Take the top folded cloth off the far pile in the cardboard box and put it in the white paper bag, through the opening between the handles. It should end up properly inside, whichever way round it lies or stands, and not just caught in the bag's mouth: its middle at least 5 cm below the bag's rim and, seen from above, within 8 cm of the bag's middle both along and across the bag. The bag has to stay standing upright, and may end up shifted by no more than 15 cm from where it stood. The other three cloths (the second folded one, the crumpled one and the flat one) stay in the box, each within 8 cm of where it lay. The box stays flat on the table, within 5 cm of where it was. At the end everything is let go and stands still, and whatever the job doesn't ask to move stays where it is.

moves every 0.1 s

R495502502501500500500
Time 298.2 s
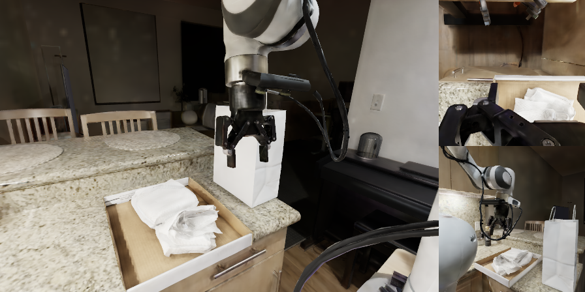C518 R515548355507597478417494444088e595449290

R489503504502500500500
R476507509505499500500
R464511514508499500500
R466510513508499499500
R463512515508500499500
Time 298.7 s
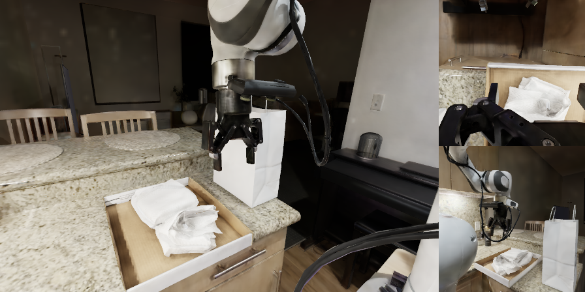C518 R507551357506599484418496442088e591448294

R461512518509500499500
R457513521510500499500
R454514521511500499500
R451514521511500499500
R451515520511500499500
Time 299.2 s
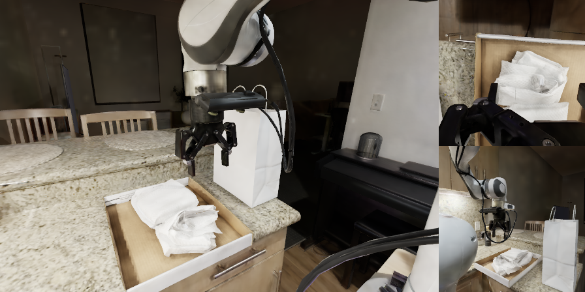C518 R494555363506600495419502441088e583447300

R450514521511499499500
R450515521511499499500
R450515521511500499500
R449515521510500499500
R449515521510500500500
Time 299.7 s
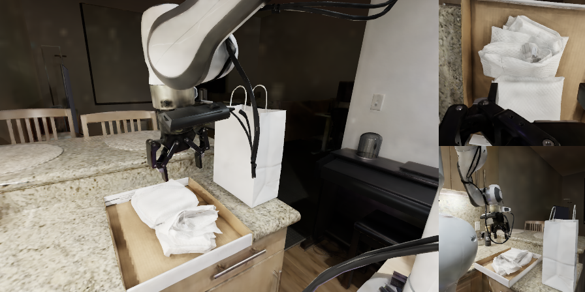C518 R476561370508599511421513440088e570448312

R451514520510500500500
R462511516507501500500
R466509513506501500500
R470507512506501501500
R473505512506500501500
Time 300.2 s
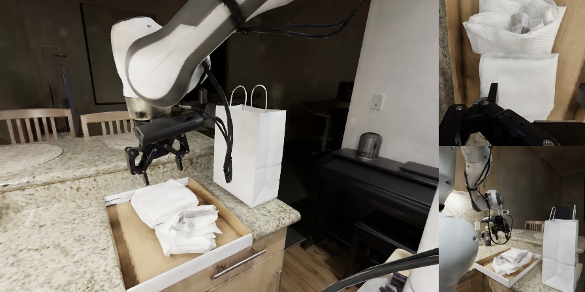C518 R465565375508598518422518440088e561452320

R476505510505500501500
R480504508505501501500
R483503508504501501500
R485503507504501501500
R486502507504501500500
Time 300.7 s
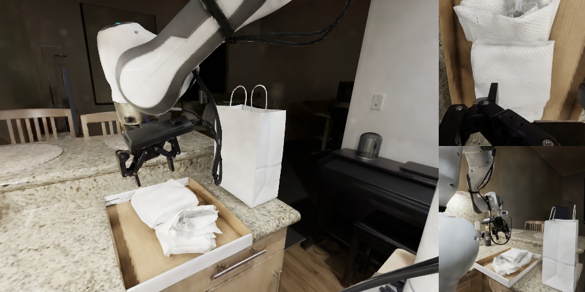C518 R458566377508597523422520440088e556454324

R486502507504501500500
R487502506504501500500
R491501505
R495501504
R497499504
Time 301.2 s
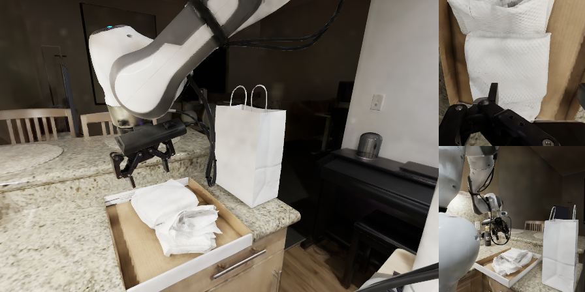C518 R455567378508597525422521441088e554455325

R499499504
R499498504
R499498504
R500499503
hold
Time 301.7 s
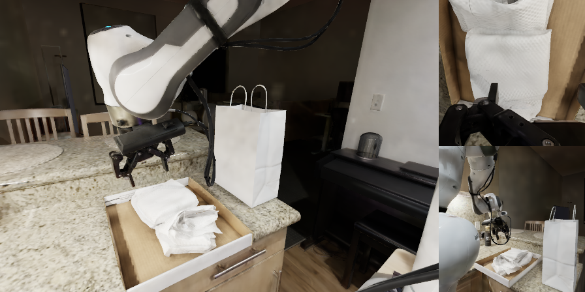C518 R454567379508596526422522441088e554456326

hold
hold
hold
hold
hold
R500506499501500498500
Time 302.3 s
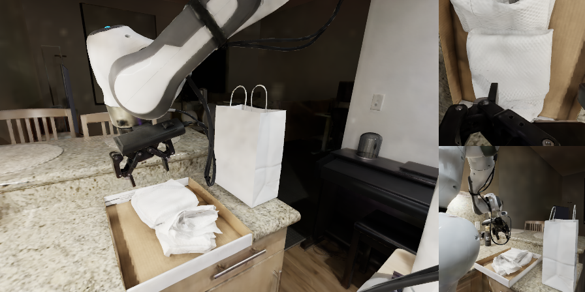C518 R455567379508596526422523442088e553456326

R500511498503500496500
R500525497507501492500
R499537496510502488500
R498546495512503485500
R496550495512503484500
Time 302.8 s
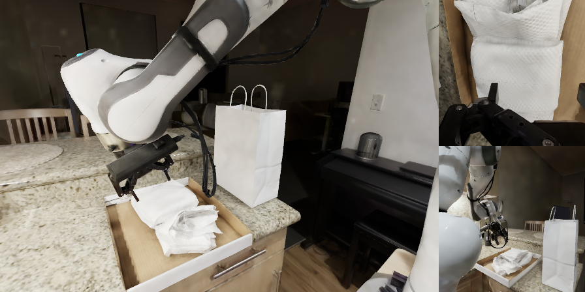C518 R457577377522590537425540447088e546460328

R494538498508502489500
R495534501507502491500
R497529504506502492500
R499525504506502493500
R500523504504501495500
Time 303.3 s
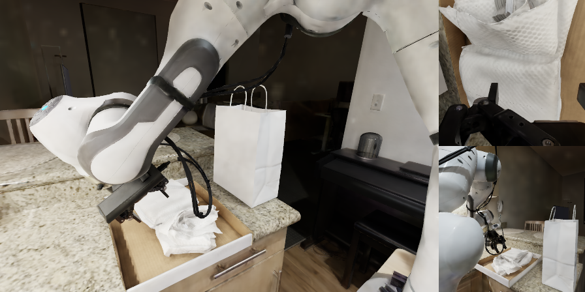C518 R456590377534582545430554454088e534469330

R501520504502501497500
R502516505
R502512505
R502510504
R501508502
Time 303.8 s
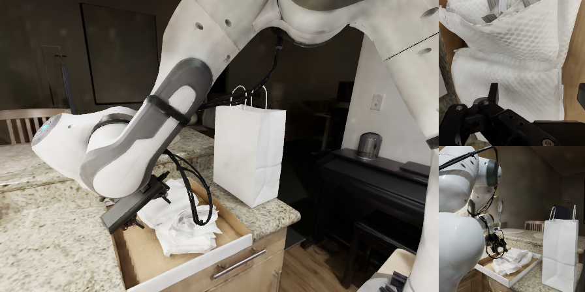C518 R457595380537581547431557456088e531473331

R501508501
R501509501
R501510502
R500509501499499501460
R499508500499499501460
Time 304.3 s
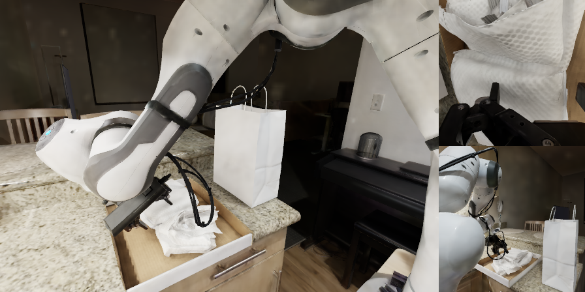C518 R459597381538580547432558456080e531474332

R498506499499499502460
R497505498498499502460
R497504498498499502460
R497504498498499502460
R499503498498499501460
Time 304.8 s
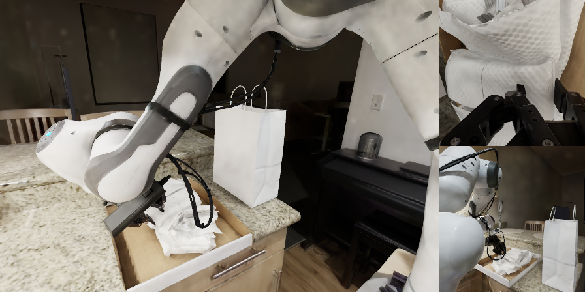C518 R458597381537580547431558456035e530474332

R500503498499499501465
R501503499499499500473
R501503499499499500473
R501503499499500500474
R501503499
